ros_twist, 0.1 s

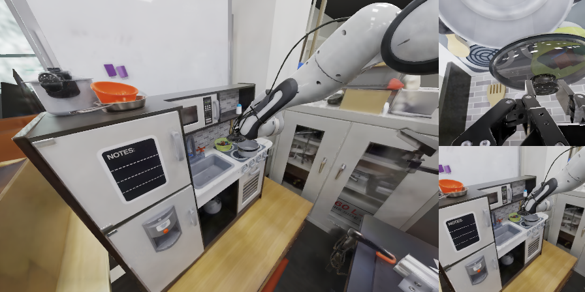R 807 -191 120, 67 -17 -72, 25 97 1, 31. Camera 301 383 459, 67 -57 -48, -66 -75 -4

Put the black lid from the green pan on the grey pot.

twist: {linear: {x: -0.073, y: -0.044, z: -0.003}, angular: {x: 0.05, y: 0.01, z: -0.07}}
gripper: {position: 0.000}
